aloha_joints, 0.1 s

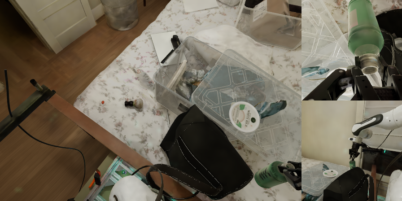R joints -10 -19 -34 -131 6 113 -101, 357 -285 397, 18 22 -96, -84 54 -3, 32. Camera 84 53 965, 35 24 -91, 57 -82 0
[-0.174, -0.338, -0.587, -2.278, 0.112, 1.966, -1.768, 0.36]

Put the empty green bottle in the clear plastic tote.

[-0.195, -0.388, -0.449, -2.196, 0.094, 1.908, -1.338, 0.36]
